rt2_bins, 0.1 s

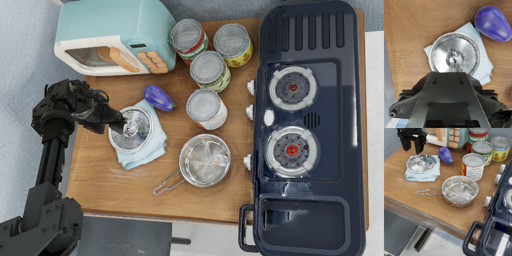R 349 149 73, -4 3 -100, 2 -100 -3, 32. Camera 146 -253 742, 27 32 -91, 8 -95 -31

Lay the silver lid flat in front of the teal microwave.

0 130 128 125 128 126 129 98
